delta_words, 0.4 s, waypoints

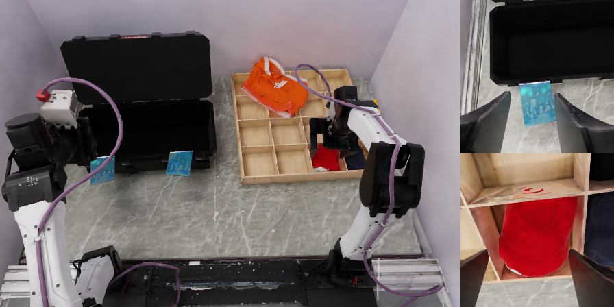R 325 877 543, -1 97 26, 100 2 -3, 89. L -338 657 433, -2 49 87, 100 1 2, 49. Camera 949, 2 85 52, 100 -2 0

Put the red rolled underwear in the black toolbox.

R right 2 down 33 cw 2 tipright 1 close 6 L open 1
